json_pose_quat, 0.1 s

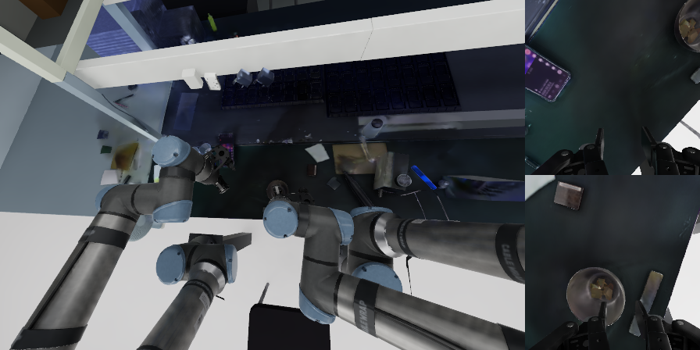R 230 -42 104, 24 6 -97, -94 -25 -24, 36. L 295 188 155, 0 0 -100, -76 -65 0, 45. Camera 153 -86 782, 26 17 -95, 5 -98 -17
{"right": {"position": [0.230, -0.042, 0.104], "rotation": [0.096, -0.787, 0.604, -0.078], "gripper": 0.036}, "left": {"position": [0.295, 0.188, 0.155], "rotation": [0.001, 0.907, -0.421, -0.001], "gripper": 0.045}}

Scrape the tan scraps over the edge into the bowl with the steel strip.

{"right": {"position": [0.238, -0.064, 0.162], "rotation": [0.097, -0.787, 0.605, -0.078]}}
